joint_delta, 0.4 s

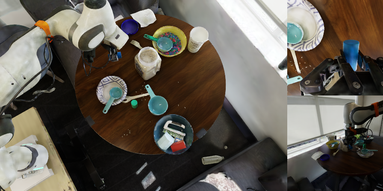R joints 4 18 12 -90 -8 107 40, 638 141 106, 1 -4 -100, 36 93 -4, 29. Camera 504 -317 968, 16 25 -96, 84 -54 0

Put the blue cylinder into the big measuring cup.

R401513463559536462297471
